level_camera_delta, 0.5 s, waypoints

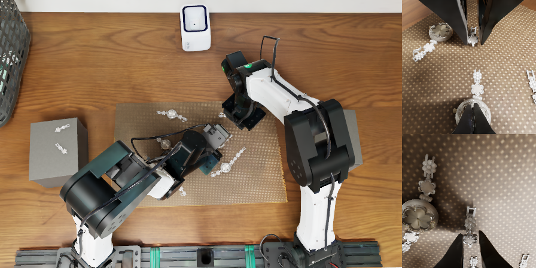R 137 880 369, 2 100 -4, 71 -4 -71, 11. L 73 881 311, 61 56 56, 68 0 -73, 1. Camera 903, 3 93 36, 100 -3 0

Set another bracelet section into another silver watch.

R490502485502501501497 L498506496497500502500
